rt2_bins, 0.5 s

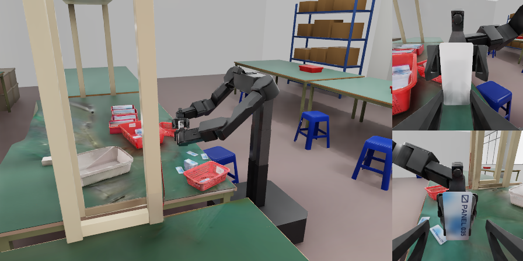R 438 -126 148, 25 97 6, 97 -25 0, 75. L 444 -97 126, -24 -97 6, -97 24 1, 34. Camera 982 1690 807, -32 -88 -34, -94 34 0

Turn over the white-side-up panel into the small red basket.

0 130 136 128 129 128 127 61 128 128 128 128 128 128 188
